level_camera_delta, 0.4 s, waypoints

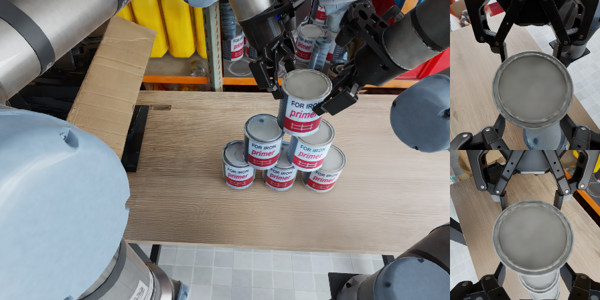R 193 414 437, -43 87 26, 51 0 86, 76. L 123 413 479, 43 87 -26, -52 0 -85, 77. Camera 754, -2 80 60, 100 3 0

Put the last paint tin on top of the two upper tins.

R483518502501499501499 L491520498500500499499
